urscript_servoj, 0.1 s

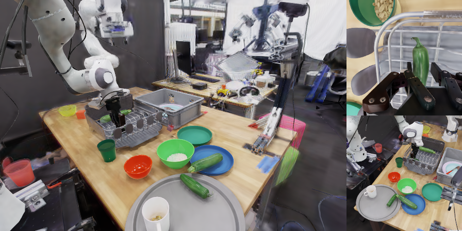R joints 36 26 -2 -127 -16 148 39, 441 273 73, 2 -18 -98, -12 98 -18, 43. Camera 238 -521 502, 50 75 -43, 81 -58 -5
servoj([0.6319, 0.4594, -0.0389, -2.2241, -0.2739, 2.5893, 0.6872])
rq_move(132)

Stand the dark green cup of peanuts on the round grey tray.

servoj([0.6337, 0.4546, -0.0377, -2.2251, -0.2724, 2.5844, 0.6880])
rq_move(133)
